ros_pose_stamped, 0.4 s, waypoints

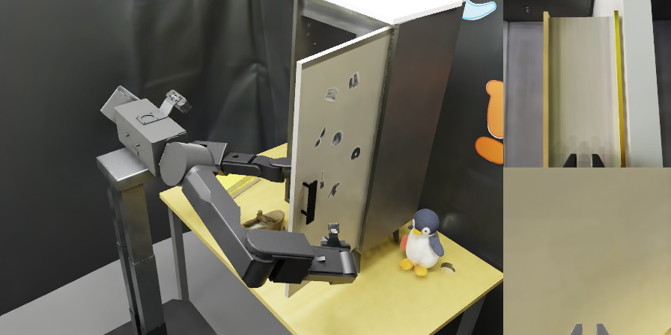R 292 -474 361, 49 85 -20, 86 -50 0, 7. L 538 -195 360, 86 -51 -5, -4 3 -100, 7. Camera -552 -1254 1394, 49 66 -56, 80 -59 0
right_pose: {position: {x: 0.2923, y: -0.4740, z: 0.3606}, orientation: {x: -0.673, y: -0.385, z: -0.547, w: 0.316}}
right_gripper: {position: 0.0066}
left_pose: {position: {x: 0.5383, y: -0.1947, z: 0.3597}, orientation: {x: -0.357, y: 0.629, z: -0.598, w: 0.344}}
left_gripper: {position: 0.0072}

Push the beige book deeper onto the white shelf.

right_pose: {position: {x: 0.2922, y: -0.4741, z: 0.3607}, orientation: {x: -0.673, y: -0.384, z: -0.548, w: 0.316}}
right_gripper: {position: 0.0057}
left_pose: {position: {x: 0.5472, y: -0.1916, z: 0.3590}, orientation: {x: -0.359, y: 0.629, z: -0.595, w: 0.349}}
left_gripper: {position: 0.0070}
